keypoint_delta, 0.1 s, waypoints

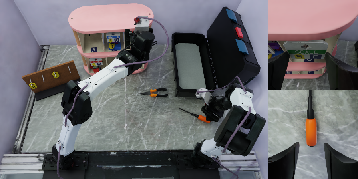R 389 896 402, -38 91 18, 45 1 89, 44. L 24 654 684, -10 17 98, 99 2 10, 64. Camera 961, 2 85 52, 100 -2 0

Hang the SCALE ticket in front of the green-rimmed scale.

R500500499501501504498501496 L498503501461500495541500503
